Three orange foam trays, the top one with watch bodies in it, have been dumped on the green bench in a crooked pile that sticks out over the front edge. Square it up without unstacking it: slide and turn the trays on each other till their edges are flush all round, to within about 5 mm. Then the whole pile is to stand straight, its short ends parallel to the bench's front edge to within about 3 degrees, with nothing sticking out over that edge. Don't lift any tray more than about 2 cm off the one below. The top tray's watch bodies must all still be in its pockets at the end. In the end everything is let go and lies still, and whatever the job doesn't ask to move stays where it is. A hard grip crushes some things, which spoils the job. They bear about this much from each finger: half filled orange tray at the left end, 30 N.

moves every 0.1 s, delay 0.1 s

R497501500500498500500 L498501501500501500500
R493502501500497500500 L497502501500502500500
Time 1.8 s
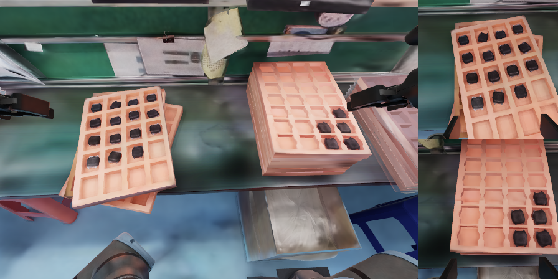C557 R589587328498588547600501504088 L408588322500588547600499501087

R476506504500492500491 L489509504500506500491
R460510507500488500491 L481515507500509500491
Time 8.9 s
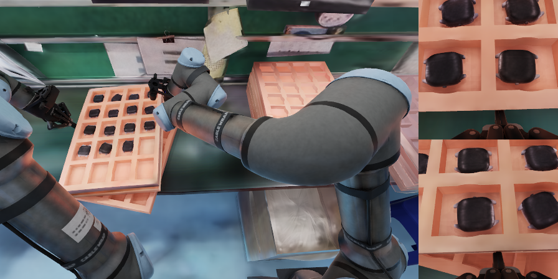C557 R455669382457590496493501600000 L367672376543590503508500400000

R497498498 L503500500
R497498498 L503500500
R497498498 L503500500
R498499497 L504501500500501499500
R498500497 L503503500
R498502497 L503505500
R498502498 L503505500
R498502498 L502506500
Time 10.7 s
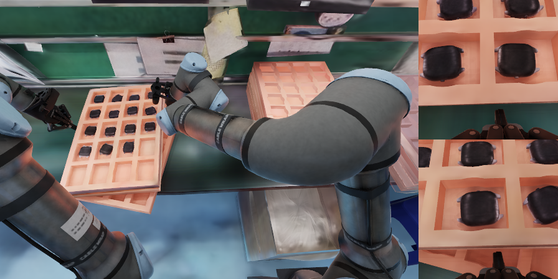C557 R457673381457590496492500600000 L365676375543590503507500400000

R503521495 L499521493
R501518497 L501516495
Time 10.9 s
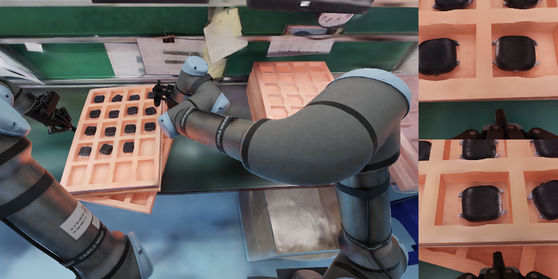C557 R458675380456590497492500600000 L364679374543590503507500400000

R500512498 L501510496
R500507498 L501506498
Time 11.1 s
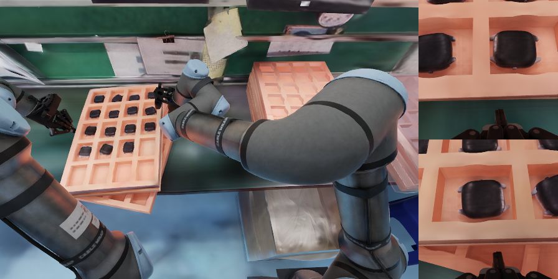C557 R458677380456590497493500600000 L364681374543590503507500400000

R500504499 L501504498
R500503499 L501502499
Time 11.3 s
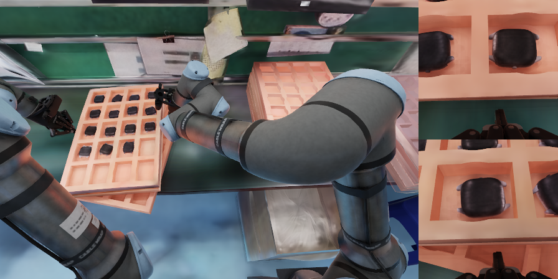C557 R458677380456590497493500600000 L364681374543590503507500400000

R500502499 L500502499
hold
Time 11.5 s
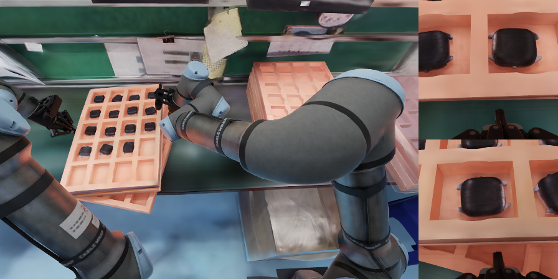C557 R458678380456590497493500600000 L365681374544590503507500400000

hold
hold
